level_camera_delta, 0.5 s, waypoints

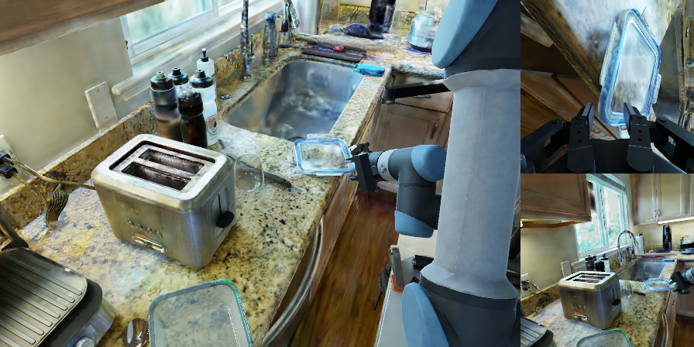R 263 606 772, -32 62 72, -25 -79 57, 36. Camera 628, 0 63 78, 100 0 0

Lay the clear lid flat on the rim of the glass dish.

R494507513500500500501
